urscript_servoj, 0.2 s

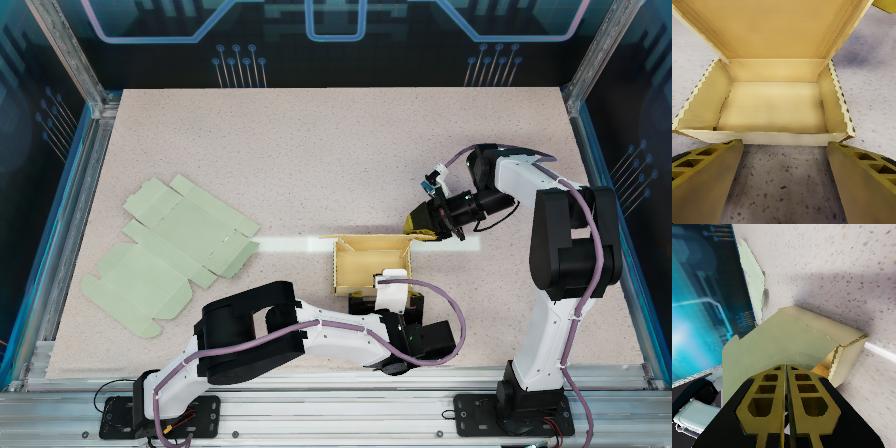R joints 4 112 75 -62 -61 -4, 314 -137 105, -15 87 -48, -4 -49 -87, 0. L joints -79 126 79 -29 -54 -72, 215 -90 25, 82 1 -57, 1 -100 -1, 83. Camera -163 7 951, 50 -1 -86, -1 -100 0
servoj([0.0691, 1.9592, 1.3024, -1.0782, -1.0560, -0.0621]) # right
rq_move(255) # right
servoj([-1.3717, 2.2003, 1.3817, -0.5068, -0.9340, -1.2503]) # left
rq_move(27) # left

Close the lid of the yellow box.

servoj([0.0738, 1.9603, 1.3005, -1.0243, -1.0040, -0.0375]) # right
servoj([-1.3717, 2.2003, 1.3817, -0.5068, -0.9331, -1.2503]) # left
rq_move(25) # left
